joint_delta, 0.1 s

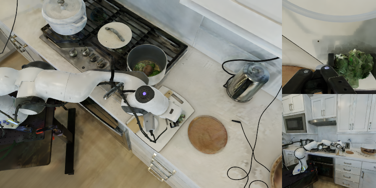R joints -16 61 4 -47 3 136 -21, 887 -206 8, 47 -2 -88, -3 100 -4, 46. Camera 664 -519 955, 6 44 -90, 99 -13 0

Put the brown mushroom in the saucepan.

R494443503401504538498459
